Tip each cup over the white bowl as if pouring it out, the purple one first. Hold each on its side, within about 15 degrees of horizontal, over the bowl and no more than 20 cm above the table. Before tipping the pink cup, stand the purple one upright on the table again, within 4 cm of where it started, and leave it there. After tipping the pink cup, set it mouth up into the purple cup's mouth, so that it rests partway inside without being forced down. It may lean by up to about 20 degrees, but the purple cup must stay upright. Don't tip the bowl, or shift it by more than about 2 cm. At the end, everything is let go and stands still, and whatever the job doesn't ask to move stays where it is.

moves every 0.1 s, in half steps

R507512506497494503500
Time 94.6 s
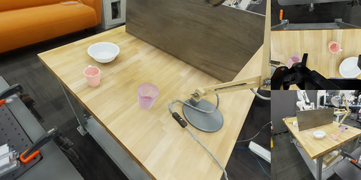C547 R461510317494600505429492570088e367435244

R514526512495486505500
R529552524487470509500
R547574535481458512500
R563590545474450514500
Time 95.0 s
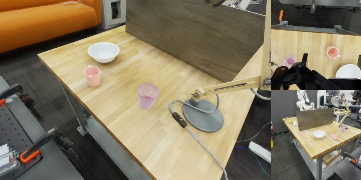C547 R462517320490599499421492561088e374431249

R576602550470444513500
R582606552466442512500
R586608553466440512500
R586606553465438510500
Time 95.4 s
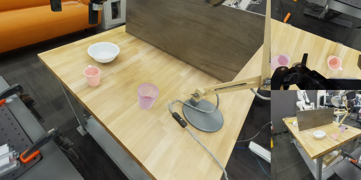C547 R470533326486597480407494537088e392426267

R588604553466438506500
R588602553464438503500
R585602555465438501500
R582602558466438497500
